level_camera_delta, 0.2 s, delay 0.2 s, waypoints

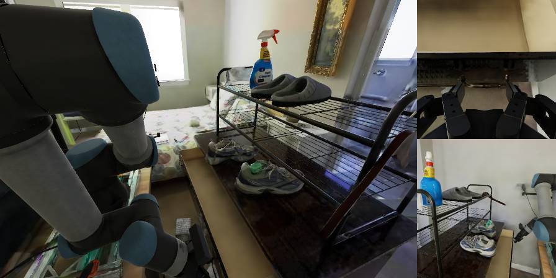R -9 579 277, 54 82 18, 32 0 -95, 58. Camera 474, -1 44 90, 100 3 0

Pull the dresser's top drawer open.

R485500496500499500460
